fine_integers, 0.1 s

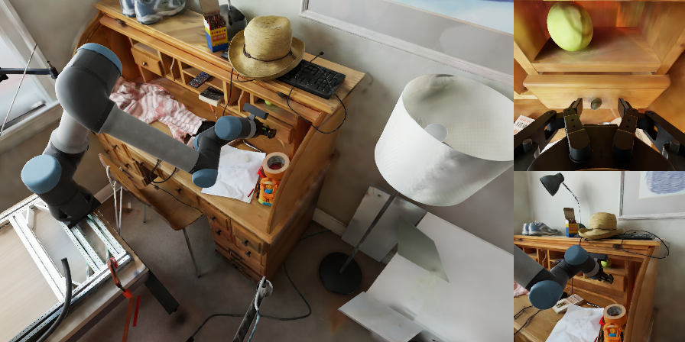R 664 -444 205, 79 -1 -62, -1 -100 0, 57. Camera -41 -915 1024, 49 36 -79, 59 -80 0
66386,-44416,20542,28178,-75,13726,5671

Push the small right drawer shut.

67938,-43822,20466,28203,37,13745,5665
